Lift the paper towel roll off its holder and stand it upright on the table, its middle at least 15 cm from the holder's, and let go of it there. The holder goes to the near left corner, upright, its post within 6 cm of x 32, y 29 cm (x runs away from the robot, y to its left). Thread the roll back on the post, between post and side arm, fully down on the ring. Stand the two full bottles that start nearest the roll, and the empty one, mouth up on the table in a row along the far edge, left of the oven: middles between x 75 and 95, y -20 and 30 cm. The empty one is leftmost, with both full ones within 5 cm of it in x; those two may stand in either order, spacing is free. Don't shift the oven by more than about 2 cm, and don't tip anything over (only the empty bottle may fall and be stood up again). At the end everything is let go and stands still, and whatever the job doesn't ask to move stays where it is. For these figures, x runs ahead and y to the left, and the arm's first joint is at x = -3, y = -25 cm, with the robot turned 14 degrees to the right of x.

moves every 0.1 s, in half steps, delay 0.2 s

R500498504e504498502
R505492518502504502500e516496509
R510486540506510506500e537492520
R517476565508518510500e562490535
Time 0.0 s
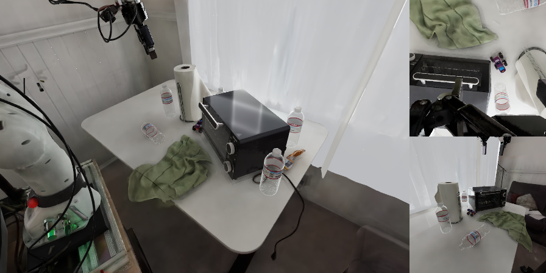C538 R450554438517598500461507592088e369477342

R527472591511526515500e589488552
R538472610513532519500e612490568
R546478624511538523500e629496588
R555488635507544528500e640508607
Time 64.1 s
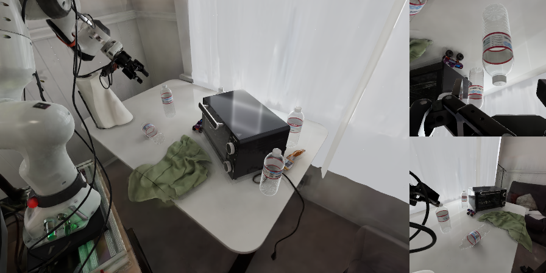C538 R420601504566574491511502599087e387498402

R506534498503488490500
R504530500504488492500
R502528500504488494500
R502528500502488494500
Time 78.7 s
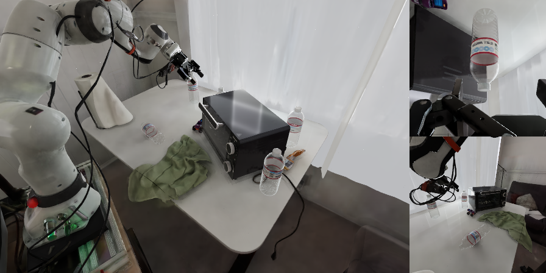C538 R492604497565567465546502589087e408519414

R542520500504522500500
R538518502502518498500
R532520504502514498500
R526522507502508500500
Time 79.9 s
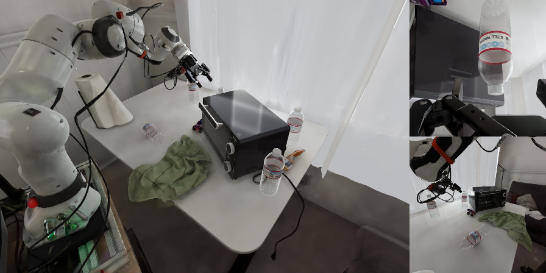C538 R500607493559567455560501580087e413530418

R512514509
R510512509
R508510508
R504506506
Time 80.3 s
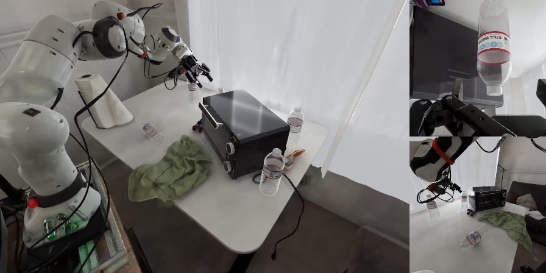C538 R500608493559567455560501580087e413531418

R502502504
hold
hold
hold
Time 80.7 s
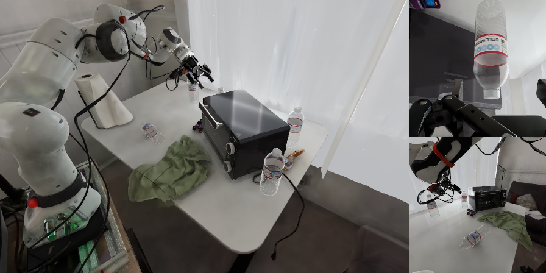C538 R501609494559567455561500580087e414533418

hold
hold
hold
hold
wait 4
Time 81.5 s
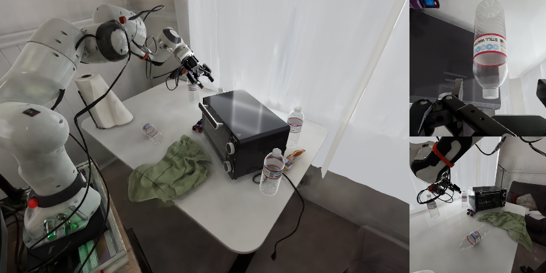C538 R501609494559568455560500580087e414533418

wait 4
R515518485
R535538472
R544548468
R556560463
R560564461
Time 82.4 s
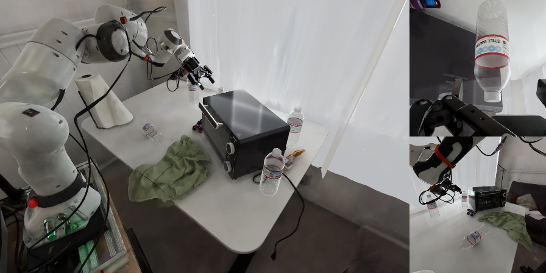C538 R504613491558568455561502580087e416533418

R556562465
R555558469502500494500
R551554473502500492500
R543544480502498492500
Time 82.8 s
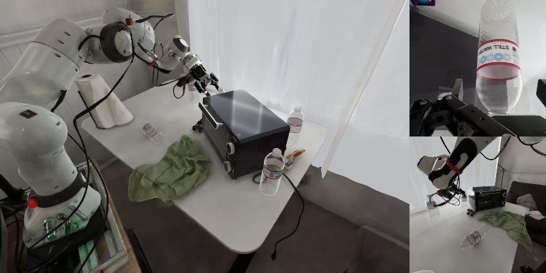C538 R511622485556570455561503579087e419534416

R537536486502498492500
R530524492501498490500
R524514499501498490500
R520508503501498490500
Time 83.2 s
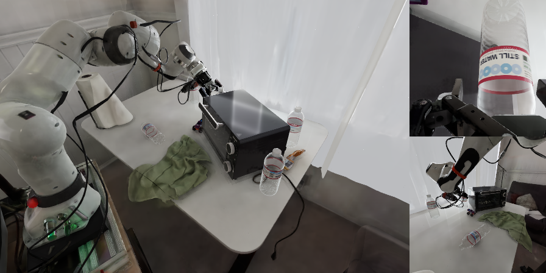C538 R515627481555570455561503579087e422535416

R516504505501498490500
R516504505501498490500
R516502505501498490500
R516502505499498490460
R514504503500498492460
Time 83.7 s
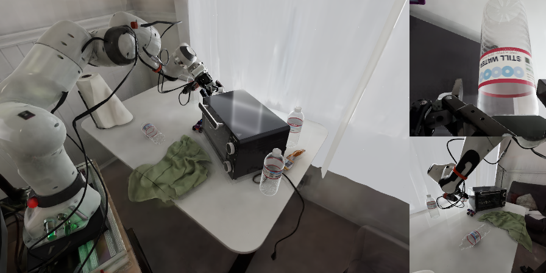C538 R516628481555570455561503579087e422536415

R508504504500500494460
R504500506500500496460
R500498504500500498460
R498500504500500498460
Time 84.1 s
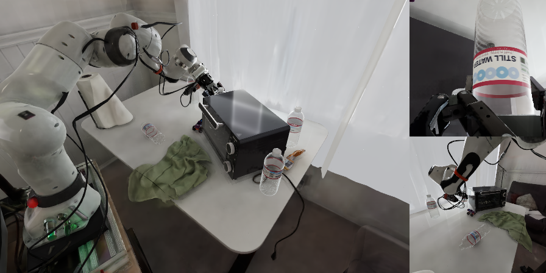C538 R518628481558568456560501580061e422536416

R500500502500500498460
R500500502500502498460
R500500502500502500460
hold
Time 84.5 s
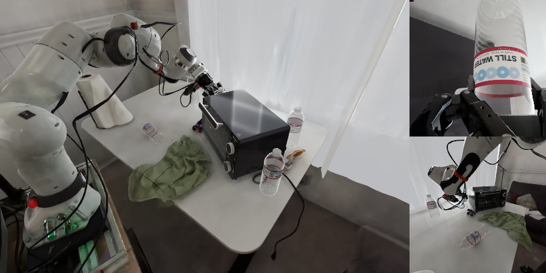C538 R518628481559568455560500580060e422537416

hold
hold
hold
R498478500
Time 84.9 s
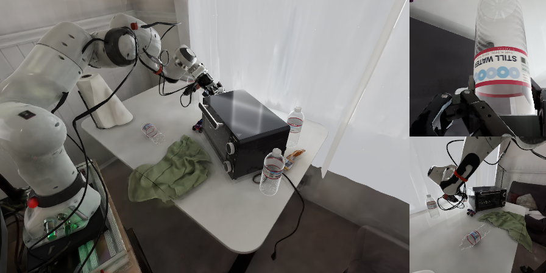C538 R518628481559568455560500580059e422537416

R498456500
R496438500
R496420500
R496424496
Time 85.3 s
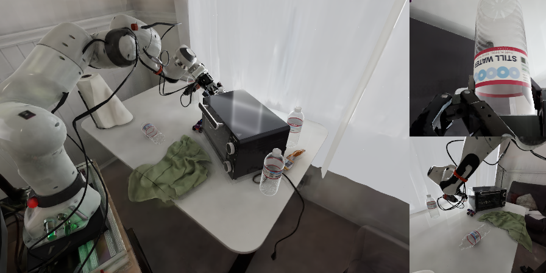C538 R518628482559567456561499580059e422537416

R494436492
R491450488
R489462489496498504490
R489466487494498504490
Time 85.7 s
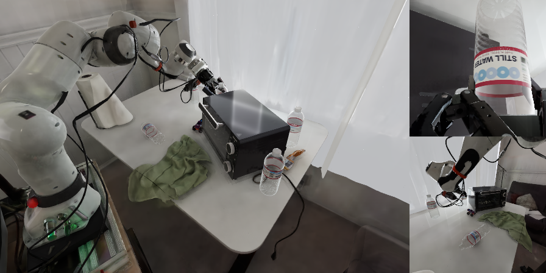C538 R519622483559567456561497579059e422535416

R489470489496498504490
R489478489
R492488490
R494498490
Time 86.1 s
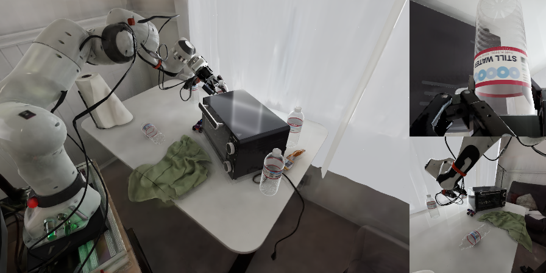C538 R519618483559567455561499580059e421533415

R496504494
R500506500
R502506504
R504504508
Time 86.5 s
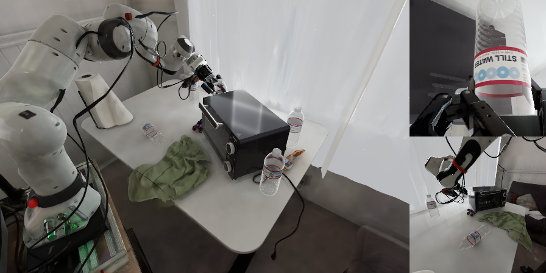C538 R517618481558567455561501579059e421531414

R504502508
R504502508
R501492516502492500490
R499482524502484500490
R492474546500468500490
R485470563498456498490
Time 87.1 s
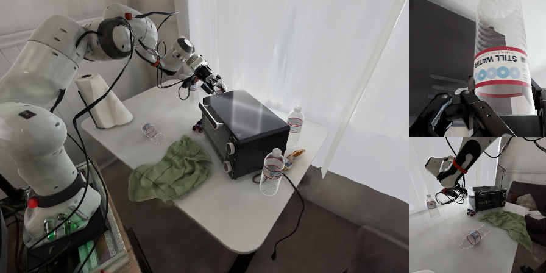C538 R517618482559568456560500580060e420530414

R482472575498448498490
R480478581498444498490
R478494581496442498490
R478506581496440496490
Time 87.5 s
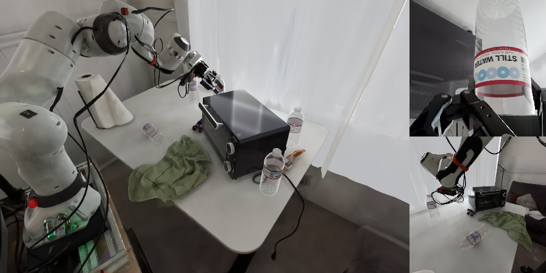C538 R515615494567569472540499592060e418527414

R476522577496440496490
R473530569496444498490
R478524549496458498490
R484524537496464498490
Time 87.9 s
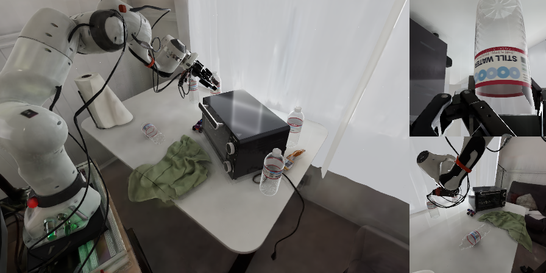C538 R511617507572569492512499599060e417525414

R490522531496466496490
R493522528498470496490
R499524518498478496490
R506522510498486496490
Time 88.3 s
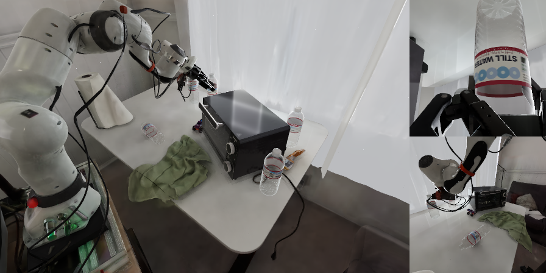C538 R507622513572569504495499600060e417525414

R510522505498490496490
R512522505500492496490
R514518505500494496490
R514518505500494496490
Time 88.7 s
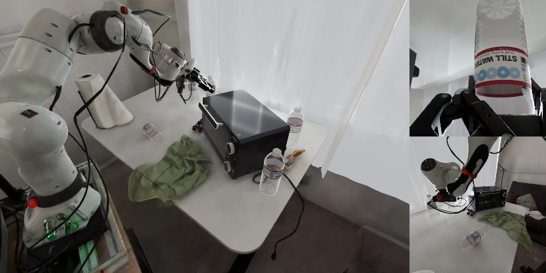C538 R506625513572569507491500600060e417525414

R514520507
R514518507
R514516507
R514510507
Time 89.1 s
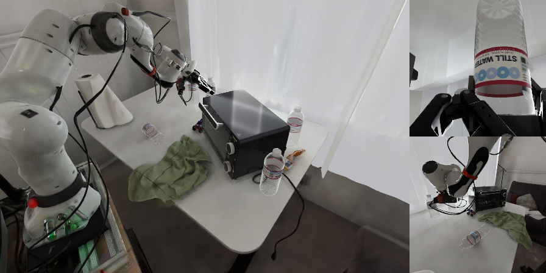C538 R506626513572569507490501599060e417526414

R516506509
R516504509
R516502509
R514502509
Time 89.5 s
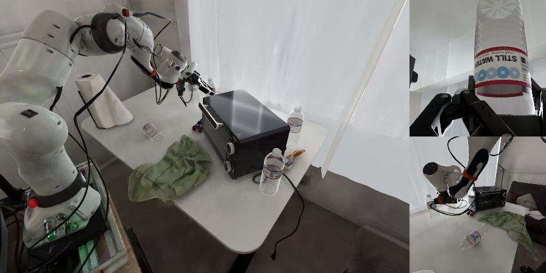C538 R506628513572569507489501599060e417526414

R512502509
R508502510
R504500508
R500500506
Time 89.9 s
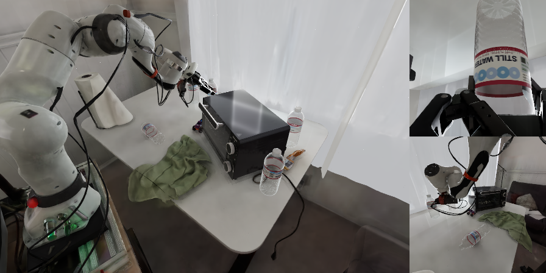C538 R508628513573568508488501599060e418527414

hold
hold
hold
hold
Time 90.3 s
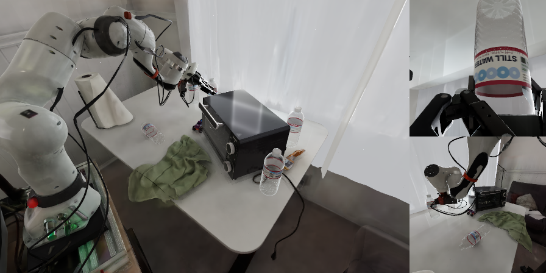C538 R508628514573568509488500599060e418528415

hold
R498500498500500500528
R498500498500500500528
R498500498500500500528
R498502496500502502521
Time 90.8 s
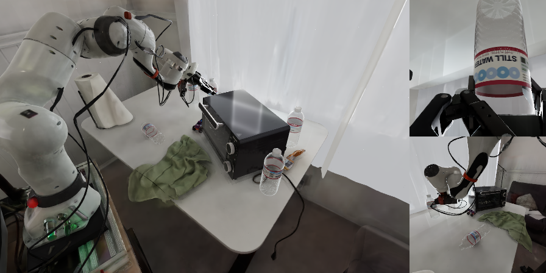C538 R508628514573568509488500599067e418528415

R495508490498502502511
R493512488
R493512488
R493512488
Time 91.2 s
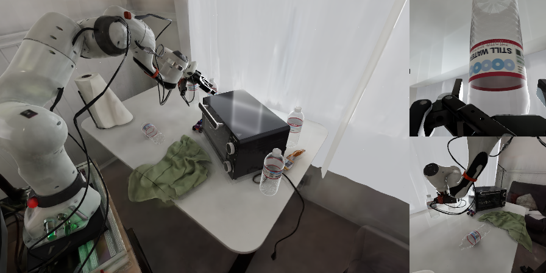C538 R509627515574567510488499599088e418528415

R495510490
R496506494
R498502496
hold
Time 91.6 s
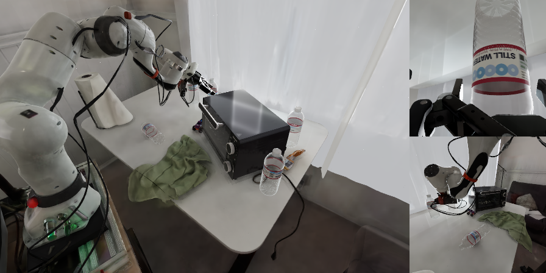C538 R508628514573567509488500599087e418528415

hold
R482484497
R468470496
R448450493
R431436489
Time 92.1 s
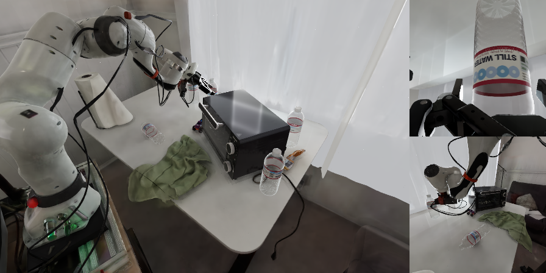C538 R508628514573568509488500599087e417527415

R425432484498492506500
R423436478497482512500
R424450468495470520500
R424464462491458526500
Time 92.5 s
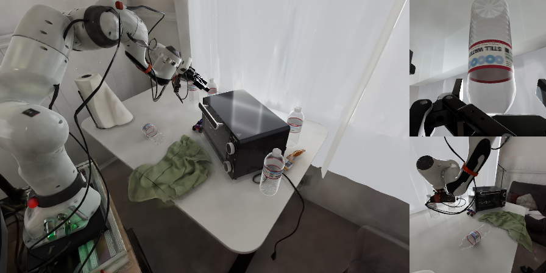C538 R499621515573568510487500599087e414520413

R424478456490452531500
R424486454490450533500
R424490454488448533500
R422490456488448531500
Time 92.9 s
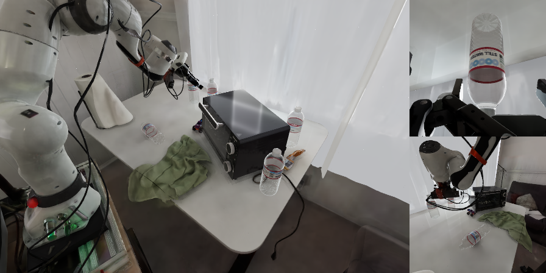C538 R488616511560577519468501595087e414508404

R424490458485446529500
R424490460485446529500
R428490462485446527500
R432490461485446525500
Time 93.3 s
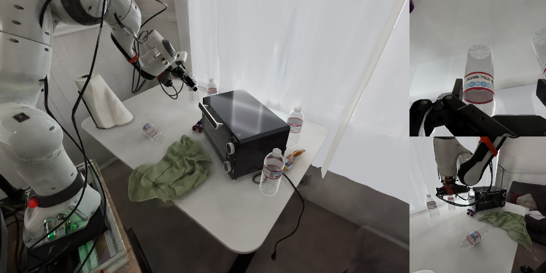C538 R478617505544587524449502586087e417502397

R434490463485448521500
R438492463483448519500
R440492461481450517500
R440490463479450517500
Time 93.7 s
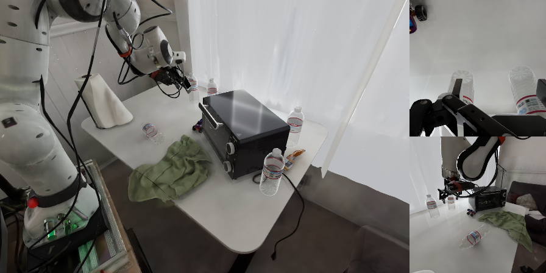C538 R464618499523594524427500568087e420498389

R444490463477450515500
R446488465477450513500
R448490467477450513500
R450490468477452511500
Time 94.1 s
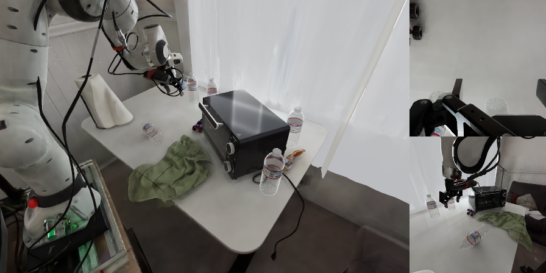C538 R453620493509599515413501548087e422496386

R452490470476452509500
R455492474476452509500
R457492478476452507500
R459492482476452507500
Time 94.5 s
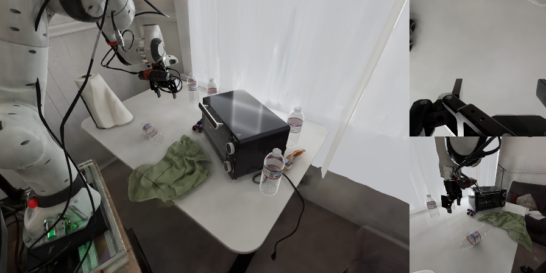C538 R442621486501600501403501526087e422496385

R459496486476452505500
R459500490476452503500
R460506494476452499500
R464510496476452497500
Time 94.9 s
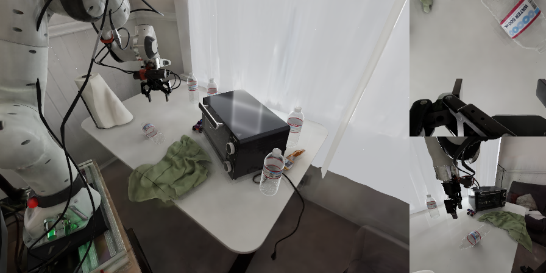C538 R432622478499599485400500502087e420496386

R466514496478452495500
R468516496478452493500
R472520495478452491500
R474520497478452491500
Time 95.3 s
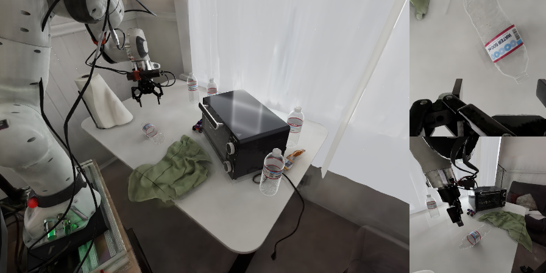C538 R422624472506595471402499478087e417497390

R488514509486464493500
R493516512488468493500
R501516514490472493500
R503516514492472492500
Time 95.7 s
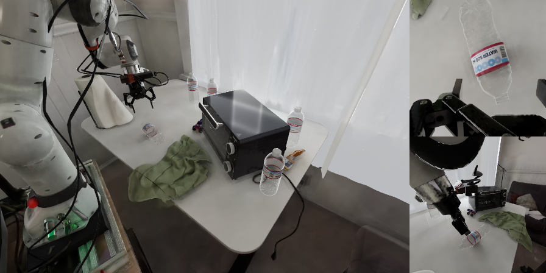C538 R416627467515591462408499461087e415499394

R503516518494476494500
R507516520496480494500
R513514519496482494500
R517514519498484494500
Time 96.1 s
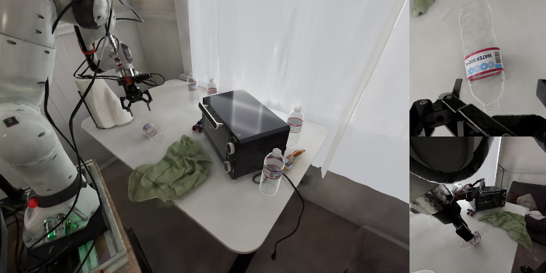C538 R413630465523588458414499449087e414500397

R517516519498484494500
R517516517498484494500
R517516517498484494500
R517510521500488496500
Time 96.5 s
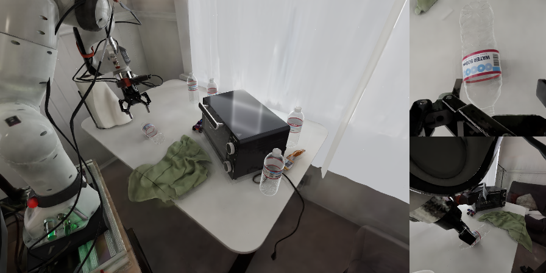C538 R412632463528586457418499443087e413502399

R517506523502492498500
R519502527504496498500
R521500527
R519500527504496498500
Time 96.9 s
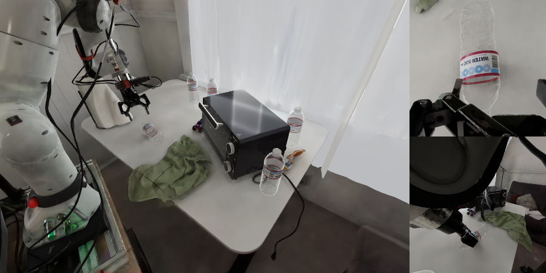C538 R412633462530584456419498441087e413503400

R519500527504496498500
R515500527
R509500524
R503502518
R499504510
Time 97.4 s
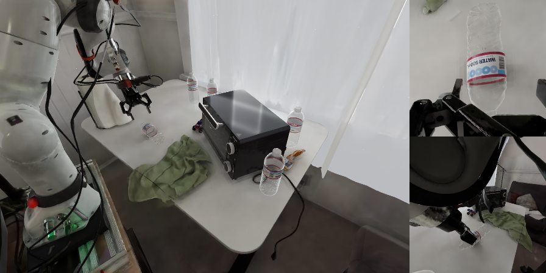C538 R414633464532584457420500440087e413503400

R498506504
R498504500
hold
hold
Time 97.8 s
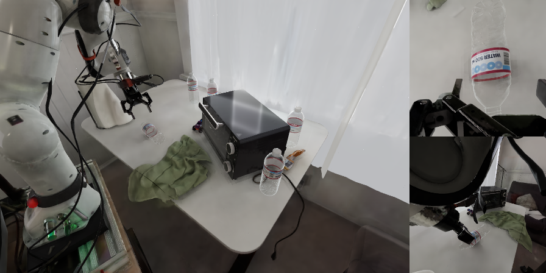C538 R414633466532585458421500439087e413504401

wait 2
R511524487502498500500
R521550477502494500500
R526570467500492502500
R528586457500494502500
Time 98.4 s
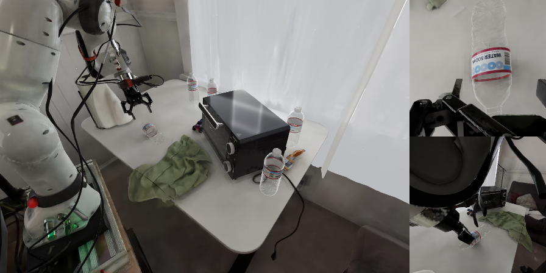C538 R416635466533585458421501439087e414505401

R528590453
R518566463
R511546471
R503528480
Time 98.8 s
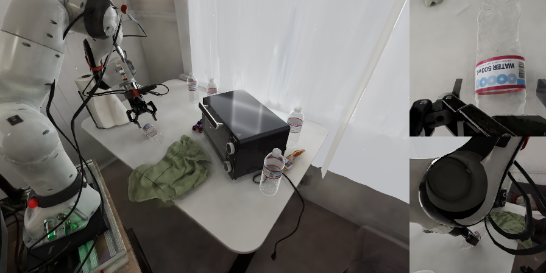C538 R421647460534584458424499435087e416508403

R499514486
R497508488
R495504488
R495504488
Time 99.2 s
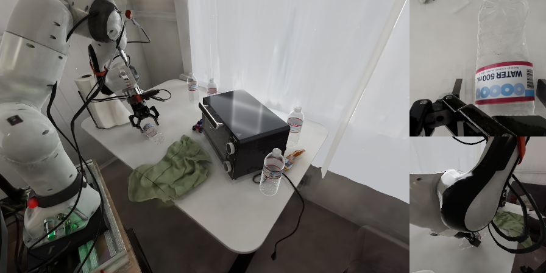C538 R422650459534584458424499435087e417510404

R497502488504504500460
R498498492502502500460
R498494496502500500460
R498492498500500500460
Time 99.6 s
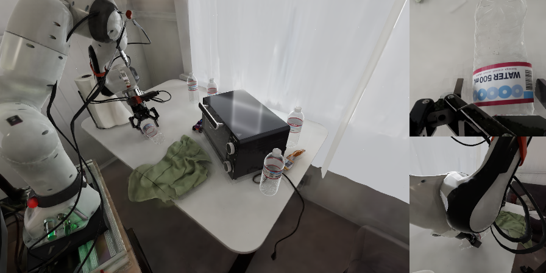C538 R421652458533585459423500437074e418509403

R498492500500500500460
R500492500500500500460
R500496498500500500460
R500498498500500500460
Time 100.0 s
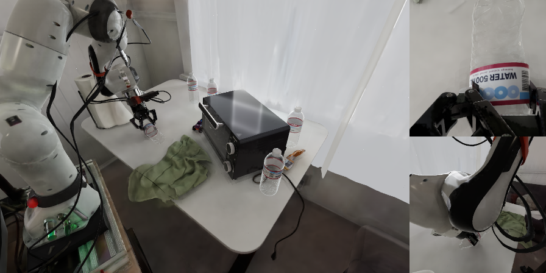C538 R421651458533585460423500436052e418509403

R500498498500500500460
hold
hold
hold
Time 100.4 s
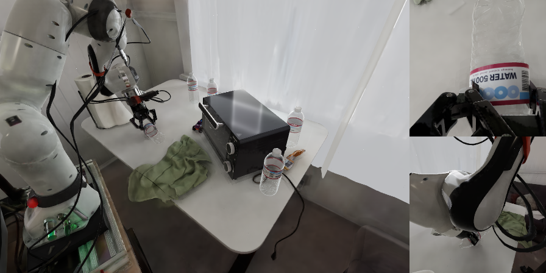C538 R421650458534585460423500436052e418508402

hold
R498484502
R498466502
R498434502
R498408496
R500400492
R501402488494498500490
R501432486492498500490
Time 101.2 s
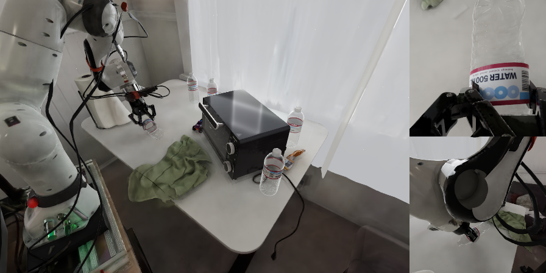C538 R421641460533586462422502437052e416504399

R499460486492498502490
R497482486492498504490
R495494488492500504490
R495496490492500504490
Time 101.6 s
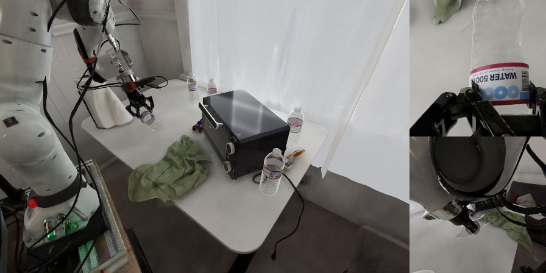C538 R422633459535586462423503437052e414498395

R496496492494500504490
R496496496494500504490
R498496500
R500496502
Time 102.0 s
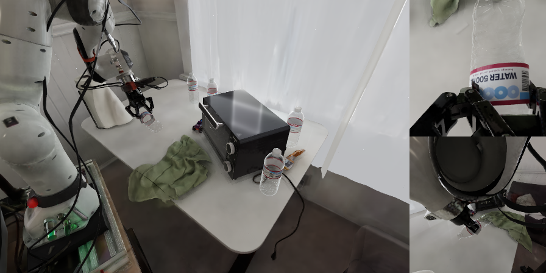C538 R421633458534585460423501437052e413498395

R500496506
R500498506
R500500506
hold
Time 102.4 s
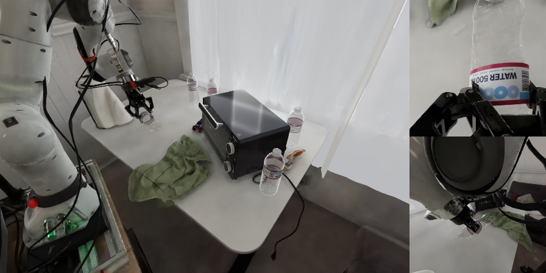C538 R421633458533585459423499437052e414498395

hold
hold
hold
R500504500
R500504500
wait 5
